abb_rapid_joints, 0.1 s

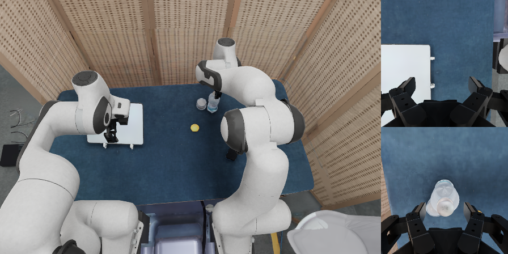R joints 2 23 3 -106 -1 129 48, 631 -198 178, -1 0 -100, -100 -5 1, 62. L joints -1 -40 0 -153 -1 113 45, 335 241 317, 0 -1 -100, -100 1 0, 85. Camera -82 -31 1149, 46 -3 -89, -2 -100 2
T_ROB_R: MoveAbsJ [2.2,22.6,2.7,-106.4,-1.1,128.7,47.7], vmax, fine, tool0;
T_ROB_R: g_MoveTo 61.7;
T_ROB_L: MoveAbsJ [-0.6,-39.7,-0.4,-153.0,-0.8,113.3,45.0], vmax, fine, tool0;
T_ROB_L: g_MoveTo 85.0;

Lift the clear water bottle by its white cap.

T_ROB_R: MoveAbsJ [2.3,22.8,2.7,-106.6,-1.2,129.3,47.8], vmax, fine, tool0;
T_ROB_R: g_MoveTo 62.0;
